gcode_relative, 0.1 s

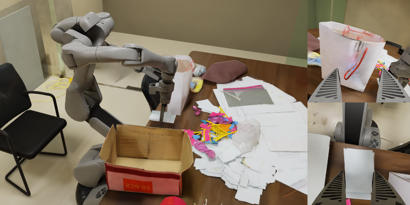R 390 74 69, -8 -2 -100, -18 98 -1, 81. L 298 266 215, 93 2 -36, 14 -94 30, 119. Camera 902 -1456 1265, -29 77 -56, 94 35 0

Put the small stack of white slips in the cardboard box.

T1 G91 G1 X0.1 Y-1.9 Z5.9 A0.0 B0.0 C0.0 S55.7
T2 G91 G1 X0.0 Y0.0 Z0.0 A0.0 B0.0 C0.0 S118.8
